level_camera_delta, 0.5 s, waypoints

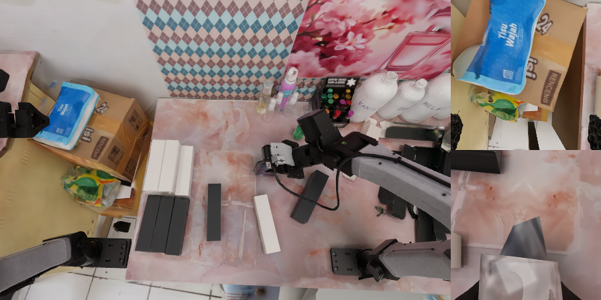R 122 635 192, -67 74 0, -6 -5 100, 28. L -447 425 233, 0 89 46, 100 0 0, 94. Camera 725, -1 93 36, 100 1 0

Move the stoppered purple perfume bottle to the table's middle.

R501516499495500496496 L500500500
